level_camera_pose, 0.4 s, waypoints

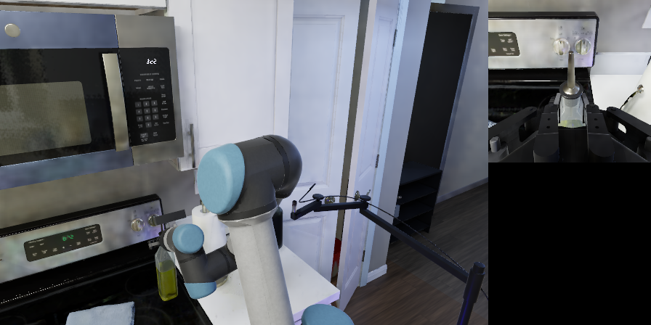R -267 619 941, -44 51 74, 86 0 51, 22. Camera 889, 0 34 94, 100 0 0
R433655485456551574586500551022

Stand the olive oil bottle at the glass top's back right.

R424655504456551574586500551000
